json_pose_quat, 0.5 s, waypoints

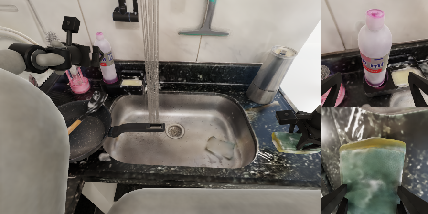R 353 -392 225, -7 10 -99, 97 -20 -9, 55. L 619 324 393, 89 -19 -41, -21 -98 0, 89. Base. Camera 65 60 682, 70 0 -72, 1 -100 1
{"right": {"position": [0.353, -0.392, 0.225], "rotation": [0.061, -0.776, -0.628, -0.005], "gripper": 0.055}, "left": {"position": [0.619, 0.324, 0.393], "rotation": [0.056, 0.835, -0.091, 0.540], "gripper": 0.089}, "base": [0.000, 0.000, 0.000]}

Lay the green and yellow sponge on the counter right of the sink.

{"right": {"position": [0.350, -0.397, 0.207], "rotation": [0.066, -0.775, -0.628, -0.001], "gripper": 0.044}, "left": {"position": [0.636, 0.327, 0.387], "rotation": [0.049, 0.834, -0.087, 0.542], "gripper": 0.090}, "base": [0.000, 0.000, -0.001]}
